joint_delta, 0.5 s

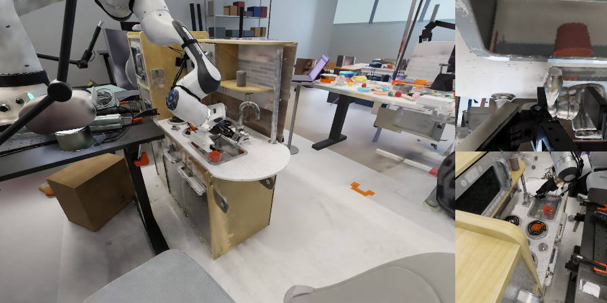R joints 2 71 -30 -96 141 131 -138, 650 -265 47, 76 8 -65, -12 99 -1, 40. Camera 186 -949 447, 46 74 -49, 85 -53 0

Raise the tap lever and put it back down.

R486544507567505521526499
